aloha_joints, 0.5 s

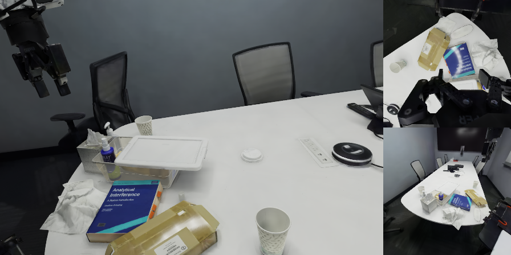R joints 1 -26 6 -143 -6 116 3, 399 25 478, -2 -12 -99, -9 99 -12, 75. Camera 124 -537 635, 72 52 -46, 53 -84 -11
[0.026, -0.453, 0.100, -2.491, -0.104, 2.030, 0.047, 0.85]

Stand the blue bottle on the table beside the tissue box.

[0.056, -0.243, 0.143, -2.387, -0.083, 2.135, 0.086, 0.86]
